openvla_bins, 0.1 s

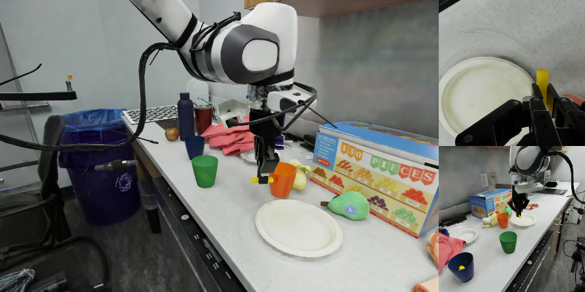R 102 74 525, 1 92 40, -4 -40 92, 11. Camera 357, -1 -93 -37

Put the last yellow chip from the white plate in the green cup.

120 123 135 128 124 126 1
